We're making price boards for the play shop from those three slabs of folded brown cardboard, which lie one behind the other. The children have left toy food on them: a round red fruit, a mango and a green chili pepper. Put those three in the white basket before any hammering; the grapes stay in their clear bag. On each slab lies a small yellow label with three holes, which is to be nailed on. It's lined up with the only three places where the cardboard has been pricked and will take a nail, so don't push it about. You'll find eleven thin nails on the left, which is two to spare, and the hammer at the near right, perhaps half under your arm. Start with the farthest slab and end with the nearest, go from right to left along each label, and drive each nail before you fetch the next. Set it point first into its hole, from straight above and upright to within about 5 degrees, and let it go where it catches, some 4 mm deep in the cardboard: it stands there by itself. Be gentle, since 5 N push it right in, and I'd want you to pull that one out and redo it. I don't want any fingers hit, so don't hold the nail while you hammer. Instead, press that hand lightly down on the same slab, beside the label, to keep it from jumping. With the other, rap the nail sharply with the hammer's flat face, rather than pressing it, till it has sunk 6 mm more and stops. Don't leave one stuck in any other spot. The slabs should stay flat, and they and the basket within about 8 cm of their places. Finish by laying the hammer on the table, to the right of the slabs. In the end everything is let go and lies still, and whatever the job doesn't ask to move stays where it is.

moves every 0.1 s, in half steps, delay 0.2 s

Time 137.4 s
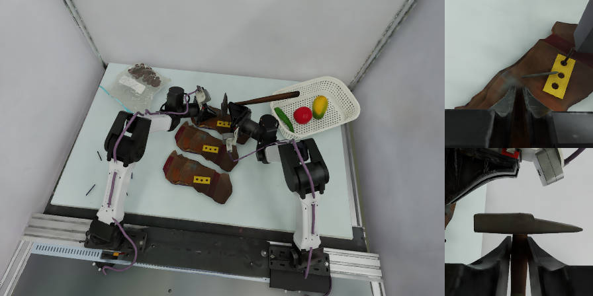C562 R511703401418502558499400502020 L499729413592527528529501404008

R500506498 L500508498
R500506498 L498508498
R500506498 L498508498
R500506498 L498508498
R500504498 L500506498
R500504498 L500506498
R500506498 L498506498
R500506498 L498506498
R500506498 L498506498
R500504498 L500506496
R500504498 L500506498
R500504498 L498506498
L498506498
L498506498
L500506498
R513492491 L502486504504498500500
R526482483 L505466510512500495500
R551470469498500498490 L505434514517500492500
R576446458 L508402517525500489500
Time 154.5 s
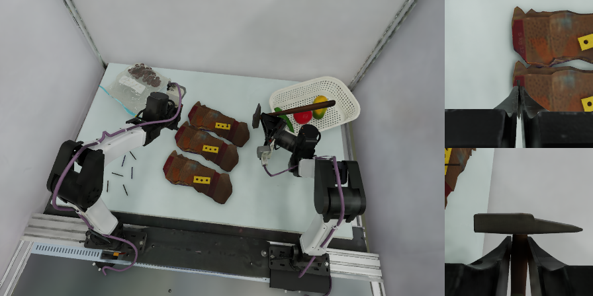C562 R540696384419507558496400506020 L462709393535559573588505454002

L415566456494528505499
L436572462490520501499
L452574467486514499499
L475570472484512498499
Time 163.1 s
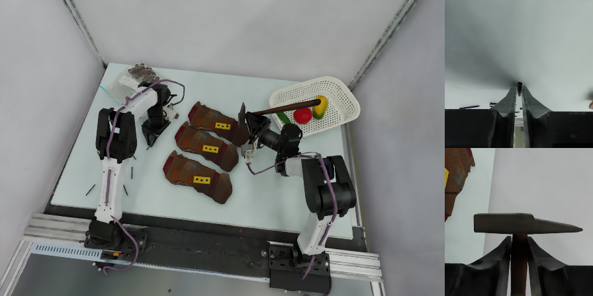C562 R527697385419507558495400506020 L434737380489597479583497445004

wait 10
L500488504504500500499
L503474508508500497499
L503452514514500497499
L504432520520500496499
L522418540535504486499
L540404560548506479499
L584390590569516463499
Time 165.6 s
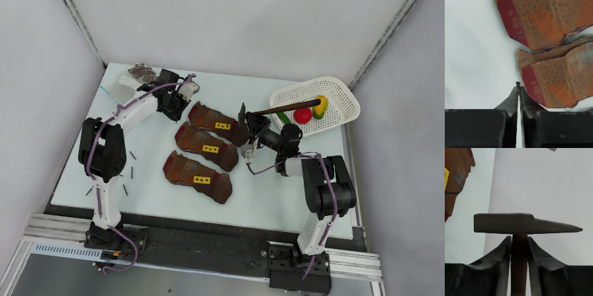C562 R527697385419507558495400506020 L466716401535584542571506429001

L653346518588548419499
L635368500577544424499
L620380492567540429499
L603400487558536436499
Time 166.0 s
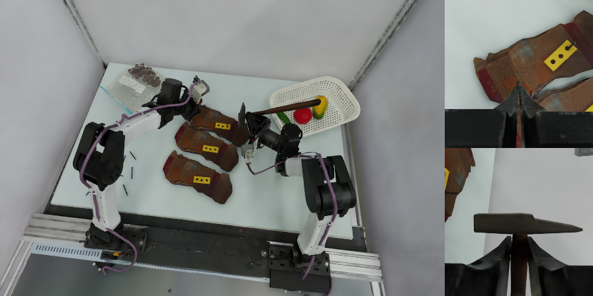C562 R527697385419507558495400506020 L488709403569549554558509419001

L591428485548532443499
L565494483526522463500
L546544481508514479499
L541532484503510488499
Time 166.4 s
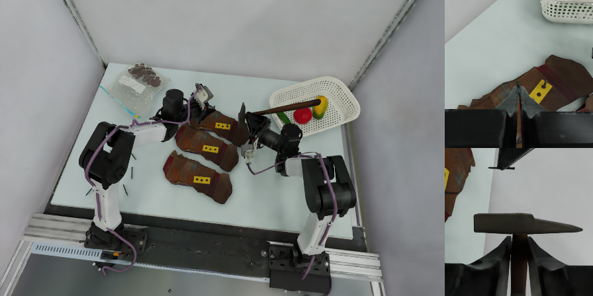C562 R527697385419507558495400506020 L499706402582524551550510414001

L541506486505510491500
L537480490509510491500
L532468495513510491499
L524472502513508491499
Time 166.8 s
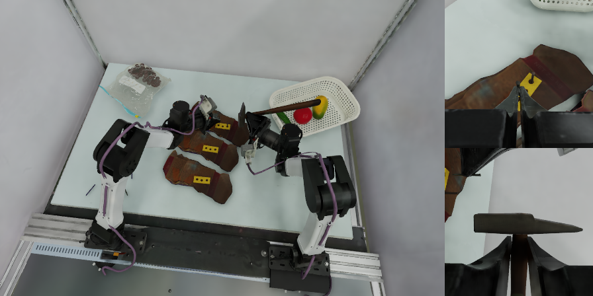C562 R527697385419507558495400506020 L504719398585525547547504412001

L517478504511506493499
L517480504509506493499
L517476504509506493499
L515482505509506493499
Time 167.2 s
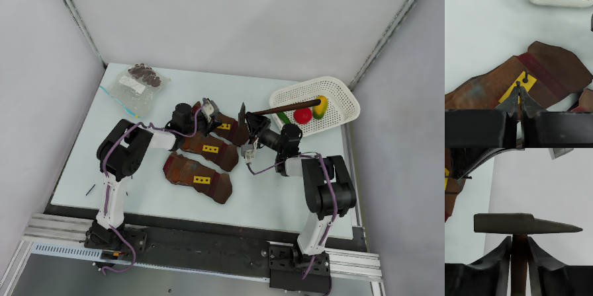C562 R527697385419507558495400506020 L505722397585526546546504411001

L513486505508506495499
L512488503506504495499
L510490503504504498499
L508490503
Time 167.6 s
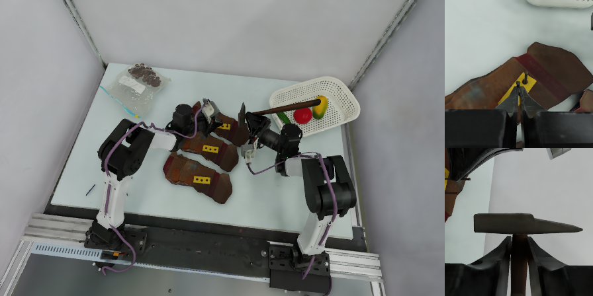C562 R527697385419507558495400506020 L506722397586525545546504411001

L508490501
L508490501
L508488501
L508490501
L508488501
L508488501
L506488501
L506488501
L506488501
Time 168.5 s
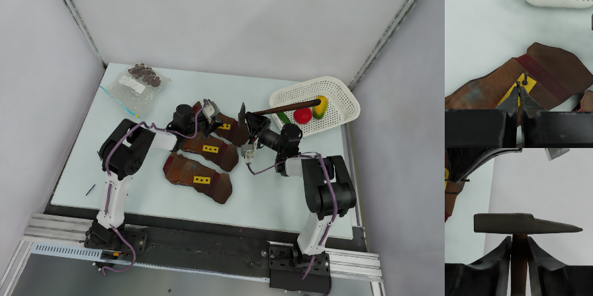C562 R527697385419507558495400506020 L506723398586524545545505411001

L504488502
L504488502
L502490502
L502490502
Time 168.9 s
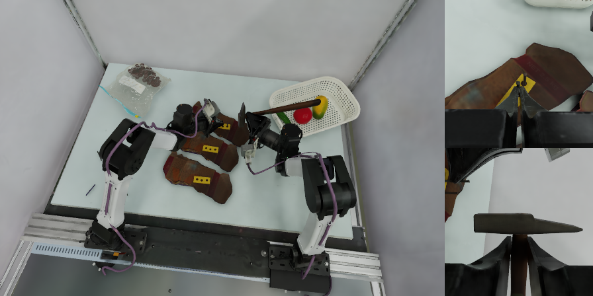C562 R527697385419507558495400506020 L507722397586524544544504411001

L502490502
L500490502
L500492502
L500492504
L500492504
L500492504
L500492502
L500494502
L500494502
L500496502
hold
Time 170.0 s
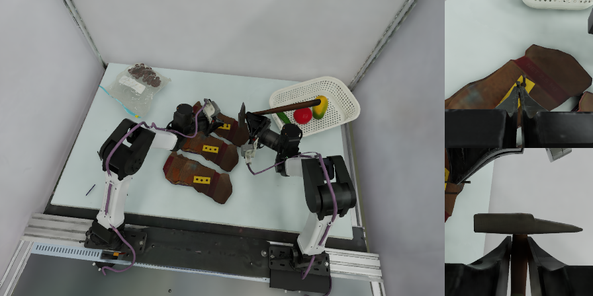C562 R527697385419507558495400506020 L507722398587524544544505410001

hold
L498502502
L498506502
L498508502498500500499
L498514500
L498518500
